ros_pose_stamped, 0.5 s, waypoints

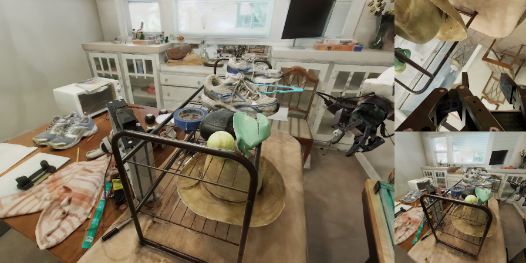R 267 -35 291, 32 84 -43, -85 6 -52, 46. Camera 378 535 602, 46 -72 -52, -85 -53 -1
pose: {position: {x: 0.2669, y: -0.0353, z: 0.2905}, orientation: {x: -0.666, y: 0.522, z: 0.155, w: 0.509}}
gripper: {position: 0.0455}

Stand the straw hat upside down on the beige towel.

pose: {position: {x: 0.3454, y: 0.0822, z: 0.2048}, orientation: {x: -0.810, y: 0.278, z: 0.071, w: 0.511}}
gripper: {position: 0.0464}
